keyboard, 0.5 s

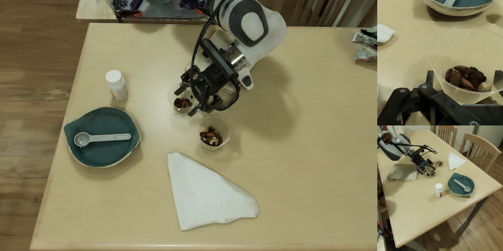R -5 619 380, -75 50 -44, -51 0 86, 78. Camera 641, 2 89 45, 100 -2 0

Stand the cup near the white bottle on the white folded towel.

> r2
